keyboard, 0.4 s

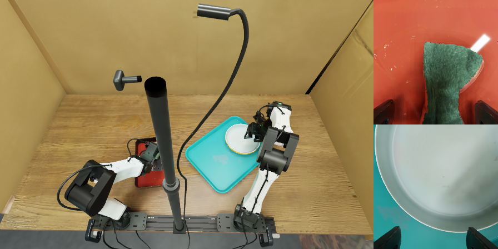R 302 889 532, -36 93 8, 92 37 -12, 49. L -187 957 443, -5 86 50, 100 8 -3, 65. Camera 994, -1 82 57, 100 2 0

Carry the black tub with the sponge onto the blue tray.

R> a58 s22 i1 q2 l2 z5 L> d1 r15 s1
